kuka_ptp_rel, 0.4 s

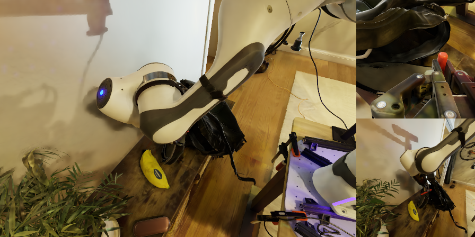R joints -2 35 24 -99 -35 98 10, 533 84 266, -31 -50 -81, -52 80 -30, 11. Camera 369 430 782, 31 -58 -76, -88 -47 0

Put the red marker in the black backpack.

PTP_REL {A1 0.14, A2 0.39, A3 -0.44, A4 0.23, A5 -0.90, A6 -1.46, A7 -1.34}
GRIP(0.0)
